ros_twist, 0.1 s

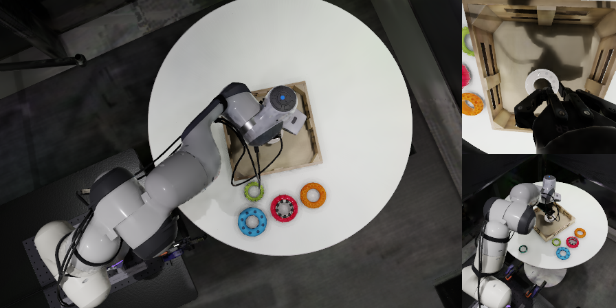R 673 161 42, -3 -1 -100, 16 99 -1, 23. Camera 475 32 1387, 3 6 -100, 91 -40 0

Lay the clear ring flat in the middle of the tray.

twist: {linear: {x: -0.007, y: 0.005, z: -0.022}, angular: {x: 0.00, y: 0.00, z: 0.00}}
gripper: {position: 0.000}
